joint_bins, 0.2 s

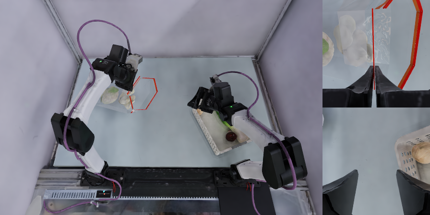R joints 20 75 45 -9 -14 35, 317 -127 142, 64 48 -60, 8 -82 -57, 59. L joints -18 98 97 -61 6 8, 365 173 217, 43 -26 -86, -46 -89 3, 1. Camera -171 9 958, 50 3 -86, 1 -100 -3

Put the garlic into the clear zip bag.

102 130 135 108 100 66 175 128 128 128 128 128 128 0
